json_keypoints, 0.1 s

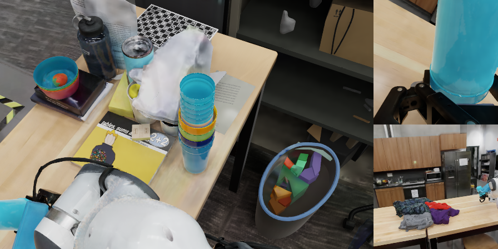R 325 621 91, 16 89 -43, 90 5 44, 74. Camera 145 159 910, 54 20 -82, 35 -94 0
{"arm": {"points": [305.9, 514.1, 143.0, 282.9, 618.2, 70.6, 367.2, 623.0, 111.6]}}

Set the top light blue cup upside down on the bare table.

{"arm": {"points": [321.6, 534.3, 105.7, 294.4, 640.5, 44.8, 365.4, 643.2, 61.7]}}
